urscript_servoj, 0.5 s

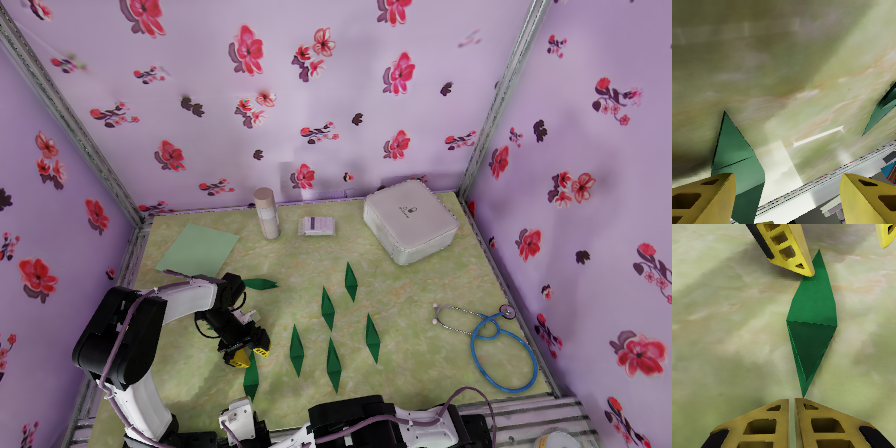R joints 100 132 88 -41 56 84, 62 144 27, 79 20 -58, 24 -97 -1, 0. L joints -19 105 55 -55 36 -19, 189 130 28, -40 -48 -78, 19 -87 45, 51. Camera -104 -51 902, 64 -4 -77, -6 -100 0
servoj([1.7454, 2.2966, 1.5332, -0.7100, 0.9728, 1.4703]) # right
rq_move(255) # right
servoj([-0.3398, 1.8355, 0.9577, -0.9519, 0.6350, -0.3347]) # left
rq_move(116) # left

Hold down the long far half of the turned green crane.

servoj([1.7454, 2.2869, 1.5038, -0.6988, 0.9680, 1.4634]) # right
rq_move(254) # right
servoj([-0.3460, 1.8378, 0.9459, -0.9158, 0.6299, -0.3435]) # left
rq_move(119) # left
